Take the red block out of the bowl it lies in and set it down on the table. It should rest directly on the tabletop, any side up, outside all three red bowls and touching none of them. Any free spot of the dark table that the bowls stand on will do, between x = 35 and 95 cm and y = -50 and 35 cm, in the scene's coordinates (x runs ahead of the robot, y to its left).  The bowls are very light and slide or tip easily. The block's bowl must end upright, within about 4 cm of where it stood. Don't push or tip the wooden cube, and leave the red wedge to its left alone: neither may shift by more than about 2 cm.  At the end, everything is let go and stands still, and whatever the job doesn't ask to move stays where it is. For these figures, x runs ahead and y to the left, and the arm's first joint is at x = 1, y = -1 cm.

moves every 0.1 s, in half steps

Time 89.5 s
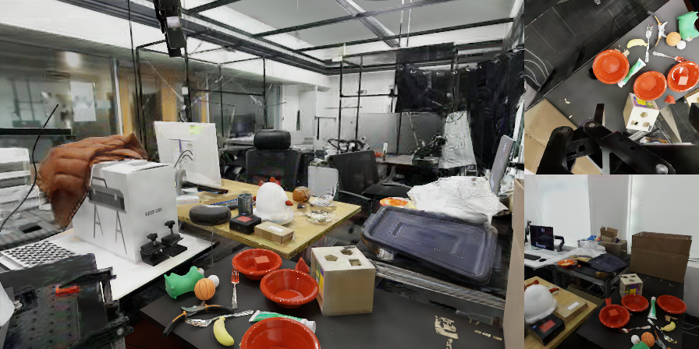C511 R466476372512599510470494595088e346422321

R504518515
R509538533
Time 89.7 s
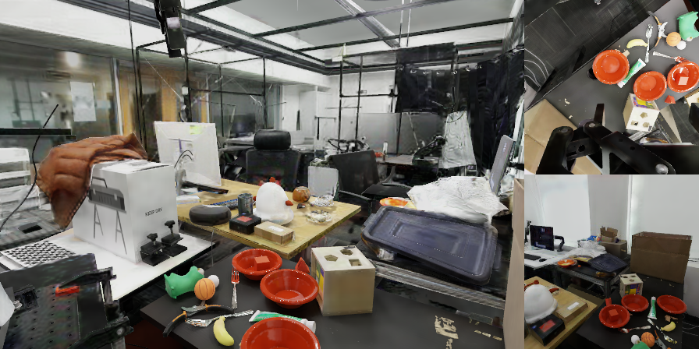C511 R466477372512599510469494595088e347422321

R516562556499500502500
R520582576498502504500
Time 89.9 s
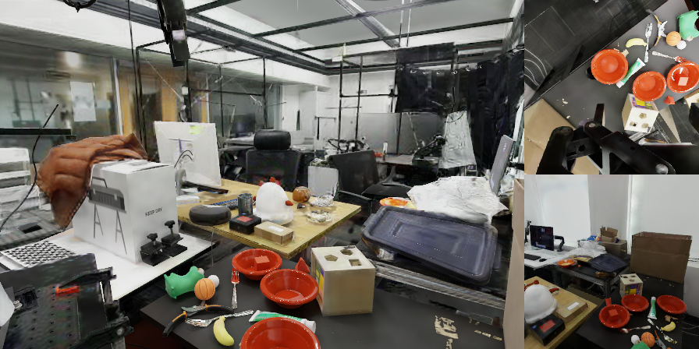C511 R467481376511599510469494595088e348421322

R525602593497502505500
R530616605497504505500
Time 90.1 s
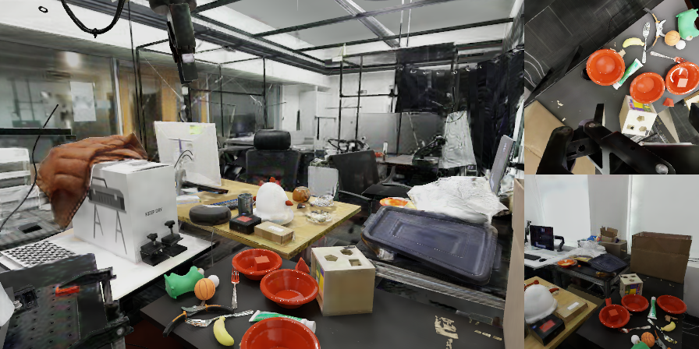C511 R468486380511599509469495595088e351419323

R534628615497504505500
R535634623497504505500
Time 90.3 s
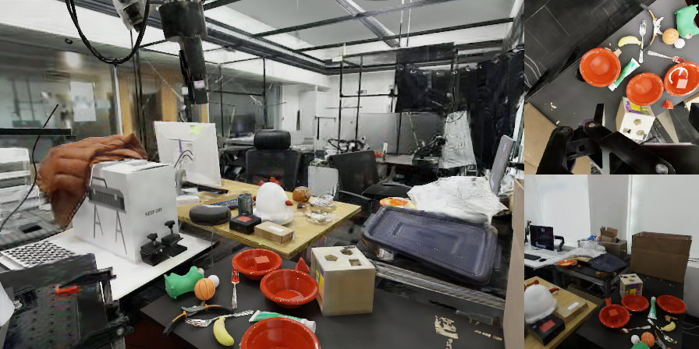C511 R471498390510599508469495595088e359415328

R536638625497504505500
R538640626497504505500
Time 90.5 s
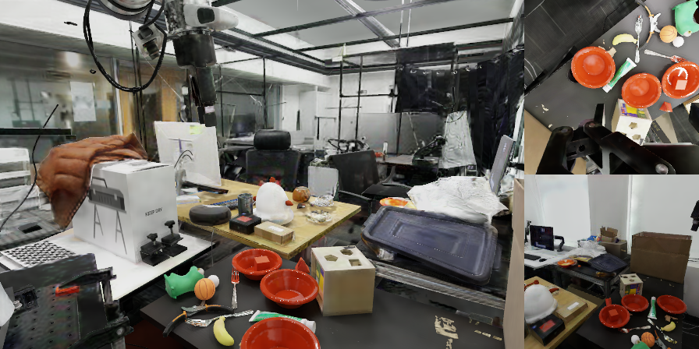C511 R473508399510599507470496595088e368412333

R538640626497504505495
R539640629497504507495
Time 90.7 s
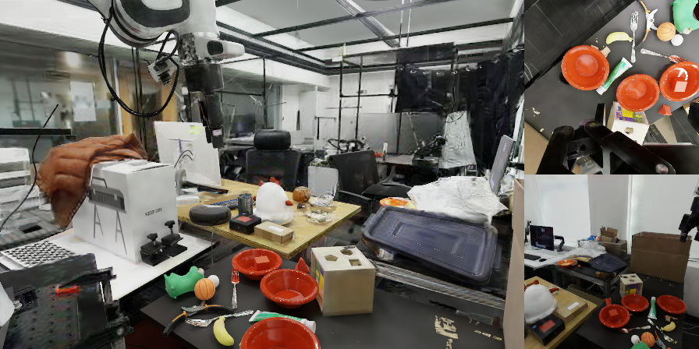C511 R474516405509599507470496595087e375410337

R544636633497504507494
R549636636497504507500
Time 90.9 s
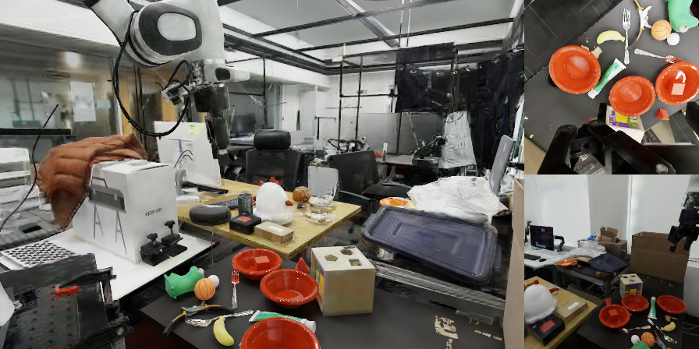C511 R476529416507600506471496596082e388410346

R553638636497502505500
R553642636497502505500
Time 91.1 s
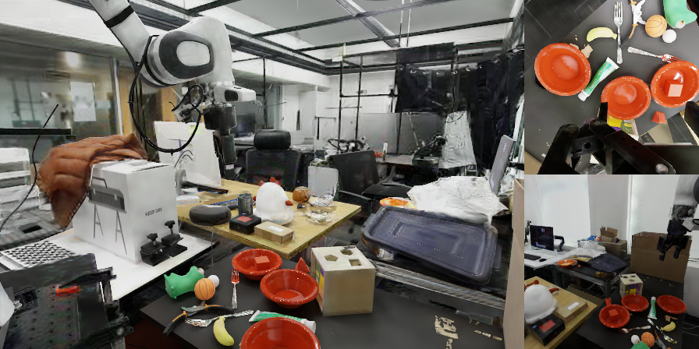C511 R479539425506600505471497596081e399412354

R553644636496502505500
R553644636496504505500
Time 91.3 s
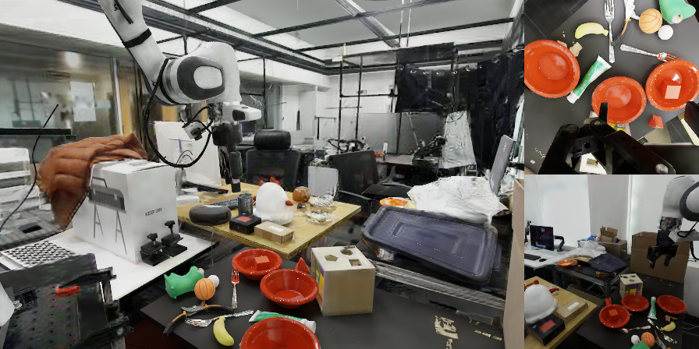C511 R481549433505600504471497596081e410416362

R553646637496504505500
R554646638
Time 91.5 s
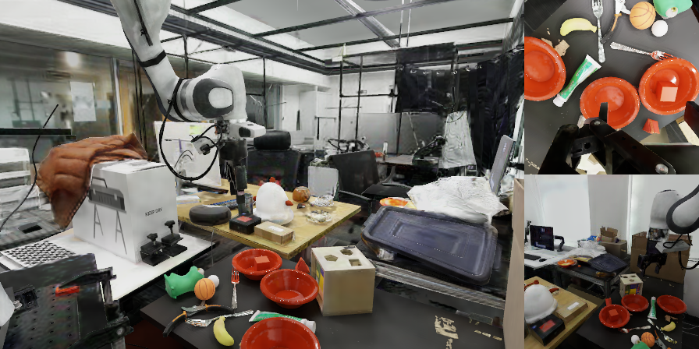C511 R483559443503600504472497596081e419422370

R558650635496502503495
R559652634496502503495
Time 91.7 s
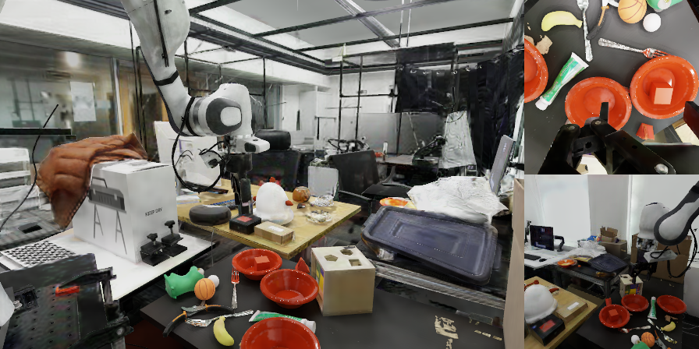C511 R485570451502600503472497596078e427431378

R560654632
R558654631496504500500
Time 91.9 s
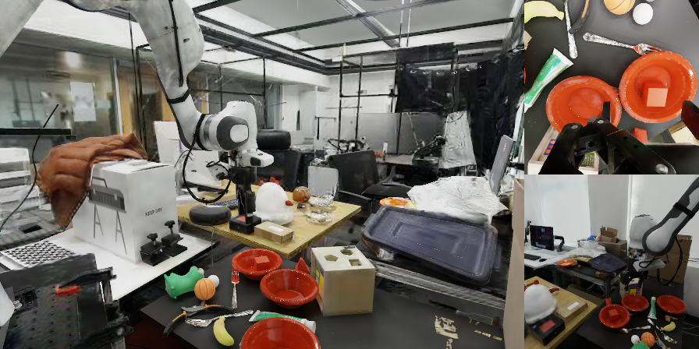C511 R488580460501600503472497596076e432441385

R556648621496504500500
R551640612493504501500
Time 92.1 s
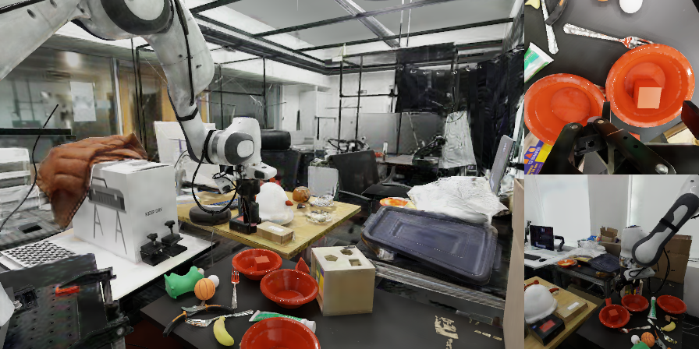C511 R490588467500600503473497596076e436449390

R548622595493502501500
R545606583494502499500
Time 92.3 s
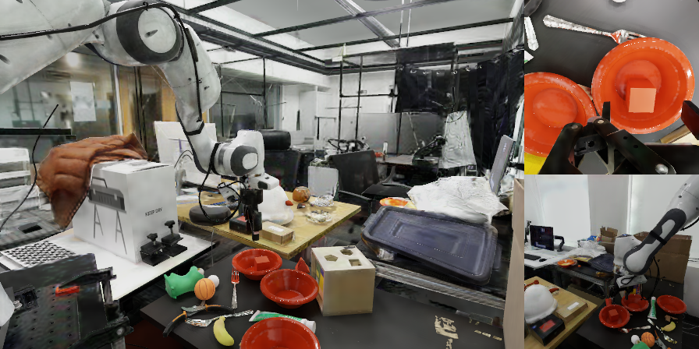C511 R491598473499600502473497596076e438460396

R540586565494502499500
R535570552495502497500
